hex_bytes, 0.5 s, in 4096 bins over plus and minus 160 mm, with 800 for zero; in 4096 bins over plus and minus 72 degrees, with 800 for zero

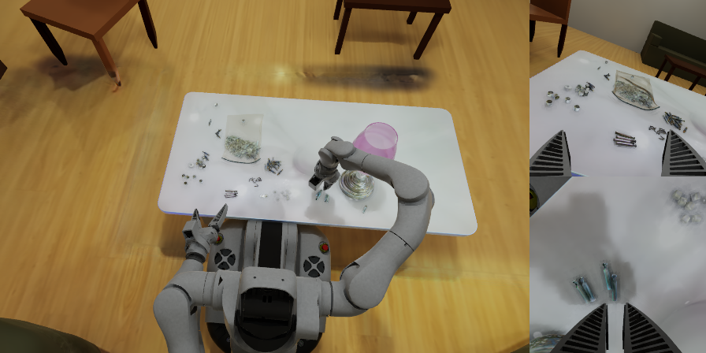R 270 1287 641, 8 99 9, -73 -1 68, 19. L -202 1201 492, 10 39 92, 94 -33 3, 119. Camera 1333, 1 88 47, 100 -1 0

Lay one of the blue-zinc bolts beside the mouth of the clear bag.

83980C88D7F18057F5D7180080080080080080002E
